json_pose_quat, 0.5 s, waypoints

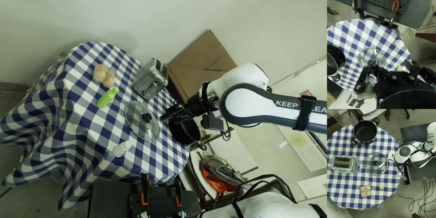R 354 114 213, 8 1 -100, -27 96 -1, 88. Camera 7 538 493, 63 -65 -43, -17 -66 73
{"arm": {"position": [0.354, 0.114, 0.213], "rotation": [0.041, -0.138, 0.990, 0.000], "gripper": 0.088}}

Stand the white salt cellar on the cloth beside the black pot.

{"arm": {"position": [0.309, 0.189, 0.096], "rotation": [-0.001, -0.129, 0.992, -0.002]}}
